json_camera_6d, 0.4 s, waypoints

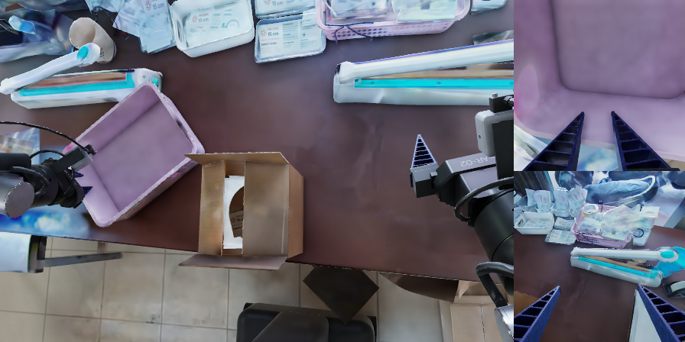R 271 -54 519, 0 -67 74, 95 -23 -22, 103. L -426 27 977, 21 -6 98, 63 77 -9, 37. Camera 900, -25 -15 -96
{"right": {"position": [0.271, -0.054, 0.519], "rotation": [-0.317, -0.700, -0.640, 0.948, -0.233, -0.215], "gripper": 0.103}, "left": {"position": [-0.426, 0.027, 0.977], "rotation": [0.745, -0.638, -0.195, 0.634, 0.768, -0.090], "gripper": 0.037}}

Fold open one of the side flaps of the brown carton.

{"right": {"position": [0.271, -0.054, 0.519], "rotation": [-0.317, -0.700, -0.640, 0.948, -0.233, -0.215], "gripper": 0.103}, "left": {"position": [-0.433, 0.021, 0.927], "rotation": [0.779, -0.595, -0.198, 0.590, 0.802, -0.090], "gripper": 0.036}}
